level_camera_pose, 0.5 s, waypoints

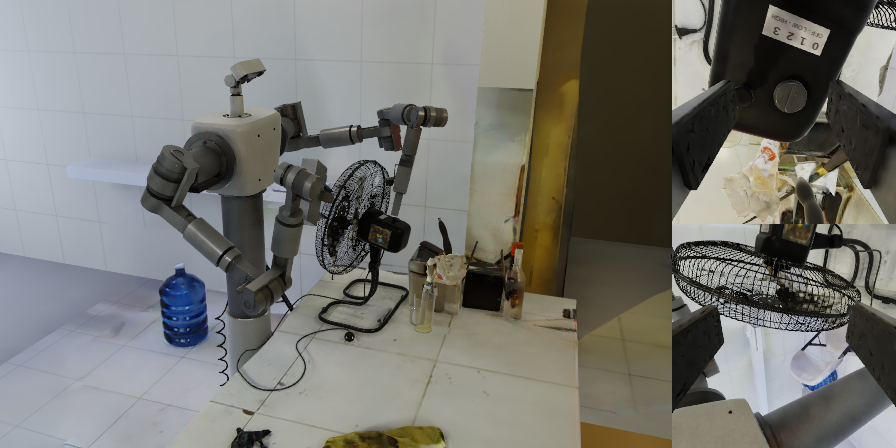R -31 535 1636, 30 50 81, -18 86 -47, 70. L 197 623 1853, -16 98 10, 20 -7 98, 51. Camera 998, 0 34 94, 100 0 0
R492634659530550581482586453070 L549656713484598510520493598051

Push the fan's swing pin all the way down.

L549657714484598510520493598050
